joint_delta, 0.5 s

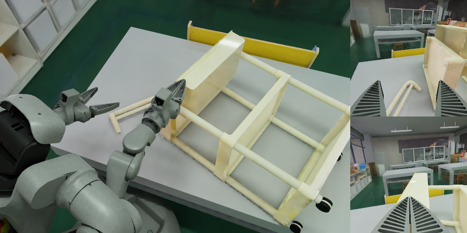R joints -76 7 -35 -149 -18 -45 -7, 520 4 463, 97 21 -14, 20 -98 -9, 0. L joints 129 -3 -8 -164 -6 17 -5, 336 260 350, 93 1 -37, 2 -100 2, 119. Camera -20 -412 1243, 43 36 -83, 64 -77 0

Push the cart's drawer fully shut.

R641542519575492328483500
